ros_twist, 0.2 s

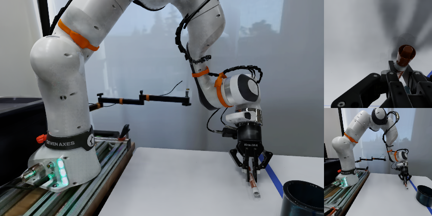R 527 105 23, 0 -58 -82, 100 0 0, 17. Camera 350 -485 418, -17 95 -28, 99 17 -1

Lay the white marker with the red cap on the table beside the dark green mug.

twist: {linear: {x: -0.001, y: 0.000, z: -0.003}, angular: {x: 0.00, y: 0.00, z: 0.00}}
gripper: {position: 0.000}
